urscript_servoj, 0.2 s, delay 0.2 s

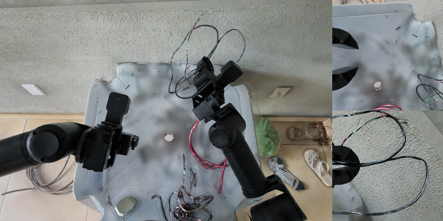R joints -26 -13 28 -95 -61 10 -47, 659 -134 164, 94 -5 -33, -23 -81 -53, 7. L joints -73 60 -77 -134 145 31 82, 364 132 159, 36 -9 -93, -24 -97 0, 37. Camera 156 17 848, 40 -1 -91, 0 -100 1
servoj([-0.4582, -0.2230, 0.4819, -1.6623, -1.0718, 0.1813, -0.8265]) # right
rq_move(236) # right
servoj([-1.2747, 1.0499, -1.3370, -2.3462, 2.5325, 0.5388, 1.4289]) # left
rq_move(156) # left

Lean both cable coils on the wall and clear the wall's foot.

servoj([-0.4699, -0.2229, 0.4811, -1.6299, -1.0825, 0.1803, -0.8036]) # right
rq_move(159) # right
servoj([-1.2761, 1.0501, -1.3386, -2.3463, 2.5325, 0.5381, 1.4281]) # left
rq_move(157) # left
